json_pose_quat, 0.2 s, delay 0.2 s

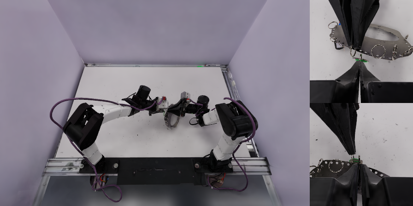R 299 -83 98, 18 98 -7, 98 -18 -7, 2. L 291 -39 102, 7 -86 -50, -98 3 -18, 3. Camera -110 11 854, 52 -1 -86, -1 -100 0
{"right": {"position": [0.299, -0.083, 0.098], "rotation": [0.455, -0.577, -0.450, -0.507], "gripper": 0.002}, "left": {"position": [0.291, -0.039, 0.102], "rotation": [0.299, 0.569, -0.652, 0.401], "gripper": 0.003}}

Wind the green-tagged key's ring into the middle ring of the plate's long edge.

{"right": {"position": [0.299, -0.083, 0.101], "rotation": [0.454, -0.573, -0.453, -0.511], "gripper": 0.000}, "left": {"position": [0.312, -0.034, 0.102], "rotation": [0.228, 0.586, -0.637, 0.447], "gripper": 0.000}}
